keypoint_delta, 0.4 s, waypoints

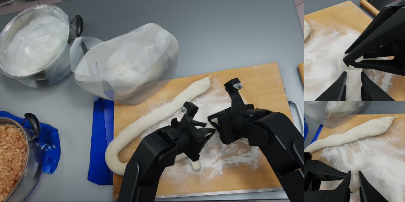R -21 670 221, -67 62 41, 74 50 45, 12. L -36 690 200, 68 60 41, 66 -26 -70, 19. Camera 747, -25 89 38, 96 27 0

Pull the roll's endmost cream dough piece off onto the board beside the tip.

R526500504503501504497499496 L503501498499500504505498498
